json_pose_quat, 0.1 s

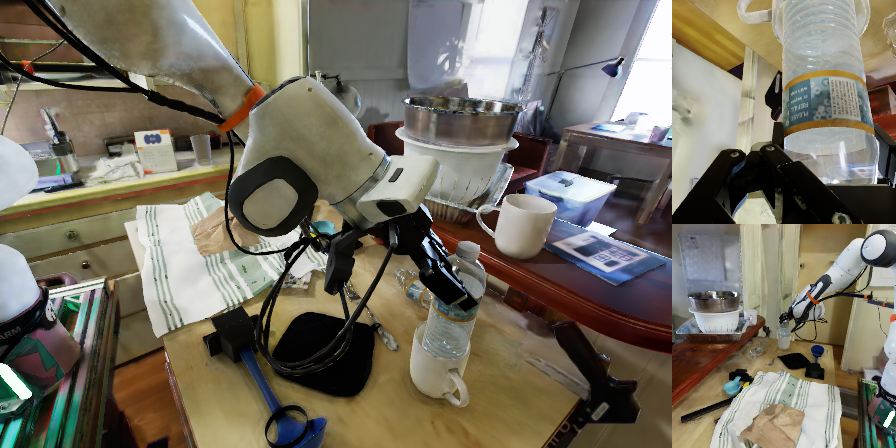R 611 -335 199, 62 -34 -71, 48 88 0, 62. Camera 291 -580 483, 40 79 -47, 90 -44 3
{"arm": {"position": [0.611, -0.335, 0.199], "rotation": [0.371, 0.228, 0.895, -0.094], "gripper": 0.062}}

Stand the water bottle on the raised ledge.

{"arm": {"position": [0.608, -0.329, 0.276], "rotation": [0.369, 0.229, 0.896, -0.092], "gripper": 0.022}}
